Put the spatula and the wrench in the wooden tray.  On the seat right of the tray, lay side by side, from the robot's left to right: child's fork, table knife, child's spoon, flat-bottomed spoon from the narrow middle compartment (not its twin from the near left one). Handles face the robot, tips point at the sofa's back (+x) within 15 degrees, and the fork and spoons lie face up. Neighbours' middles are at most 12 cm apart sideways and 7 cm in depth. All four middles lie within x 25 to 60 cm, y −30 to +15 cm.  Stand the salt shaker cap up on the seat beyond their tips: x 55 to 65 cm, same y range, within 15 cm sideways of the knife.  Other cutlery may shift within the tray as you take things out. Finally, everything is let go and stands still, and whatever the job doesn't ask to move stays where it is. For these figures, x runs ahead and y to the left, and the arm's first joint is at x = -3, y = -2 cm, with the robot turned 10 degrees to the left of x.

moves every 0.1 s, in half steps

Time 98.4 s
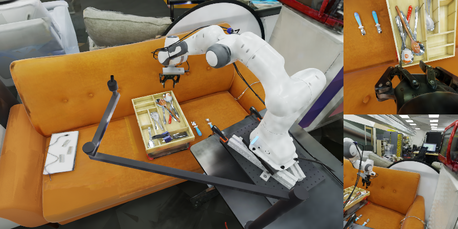C551 R495769522494597478401491489062e562645453

hold
hold
hold
hold
hold
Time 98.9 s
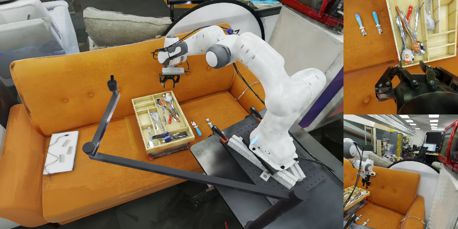C551 R496769522495598479401492490062e562646453

R498526499501502498484
R496552499501502498484
R494566498501502498486
R494570498
R494562500
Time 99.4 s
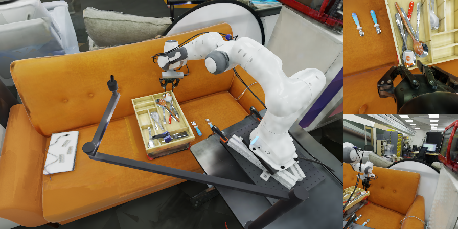C551 R496777521496597478401493491046e562654452

R493552502
R491540501
R490532503
R493526502
R492518503
